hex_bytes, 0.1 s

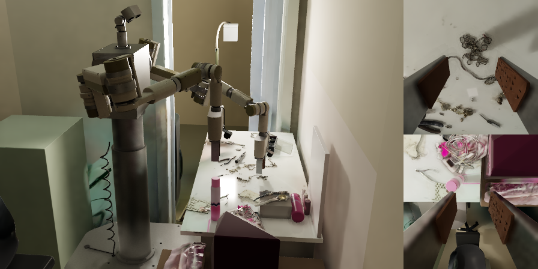R 50 597 1419, 1 100 0, -11 0 -99, 40. L 276 845 1847, -1 100 0, -34 0 -94, 57. Camera 890, 0 34 94, 100 0 0

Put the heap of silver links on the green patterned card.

8008008008008008008AB80F8077EC800800800540
